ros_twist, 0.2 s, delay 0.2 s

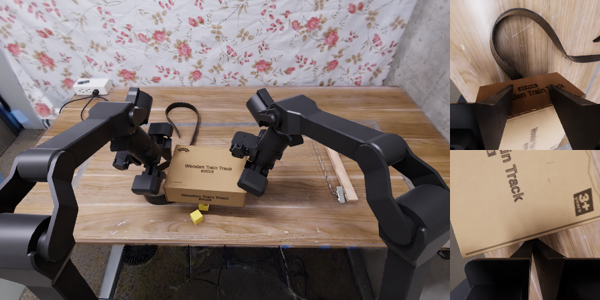R 358 -33 109, 10 30 -95, 93 -35 -1, 0. L 377 192 115, 25 -22 -94, 95 -10 28, 49. Camera -45 27 636, 68 1 -73, 1 -100 -1

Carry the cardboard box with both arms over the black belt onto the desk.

right_twist: {linear: {x: 0.000, y: 0.055, z: 0.000}, angular: {x: 0.06, y: -0.02, z: 0.02}}
right_gripper: {position: 0.000}
left_twist: {linear: {x: -0.004, y: 0.052, z: -0.003}, angular: {x: -0.01, y: 0.00, z: 0.01}}
left_gripper: {position: 0.049}
